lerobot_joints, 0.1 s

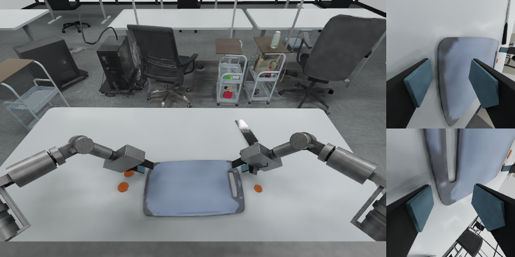R joints 143 -73 24 58 88 -53 22, 494 -197 42, 13 64 -76, -5 77 64, 52. L joints -121 -71 143 -75 -66 52 -28, 490 203 41, 13 -64 -76, -5 -77 64, 50. Torso joints 18. Base. Camera 71 0 729, 69 0 -73, 0 -100 0
{"right_j1.pos": 142.9, "right_j2.pos": -73.2, "right_j3.pos": 23.8, "right_j4.pos": 57.6, "right_j5.pos": 87.8, "right_j6.pos": -52.6, "right_j7.pos": 22.3, "right_grip.pos": 64, "left_j1.pos": -120.7, "left_j2.pos": -70.9, "left_j3.pos": 143.4, "left_j4.pos": -74.8, "left_j5.pos": -66.0, "left_j6.pos": 51.9, "left_j7.pos": -27.9, "left_grip.pos": 61, "t1.pos": 17.8, "forward.pos": 0.0, "left.pos": 0.0, "turn_left.pos": 0.0}

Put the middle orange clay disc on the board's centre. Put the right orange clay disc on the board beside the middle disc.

{"right_j1.pos": 143.5, "right_j2.pos": -71.8, "right_j3.pos": 24.1, "right_j4.pos": 59.9, "right_j5.pos": 87.6, "right_j6.pos": -53.6, "right_j7.pos": 23.8, "right_grip.pos": 64, "left_j1.pos": -121.1, "left_j2.pos": -69.5, "left_j3.pos": 143.2, "left_j4.pos": -76.9, "left_j5.pos": -66.4, "left_j6.pos": 52.9, "left_j7.pos": -29.1, "left_grip.pos": 62, "t1.pos": 17.8, "forward.pos": -0.2, "left.pos": -0.1, "turn_left.pos": 0.0}
